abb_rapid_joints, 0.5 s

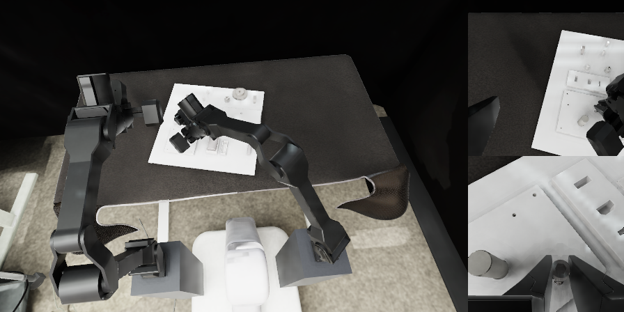R joints 41 133 101 -20 0 0, 438 138 49, 46 41 -79, 67 -75 -1, 9. L joints 0 71 74 -44 0 0, 357 254 286, 75 1 -66, 1 -100 0, 86. Camera -116 7 841, 49 -2 -87, -9 -100 -2
T_ROB_R: MoveAbsJ [41.1,132.6,100.7,-20.2,-0.5,-0.1], vmax, fine, tool0;
T_ROB_R: g_MoveTo 9.3;
T_ROB_L: MoveAbsJ [0.4,71.3,73.8,-43.7,0.0,0.1], vmax, fine, tool0;
T_ROB_L: g_MoveTo 86.0;

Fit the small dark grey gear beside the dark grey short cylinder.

T_ROB_R: MoveAbsJ [41.2,133.3,100.4,-19.1,-0.5,0.8], vmax, fine, tool0;
T_ROB_R: g_MoveTo 0.0;
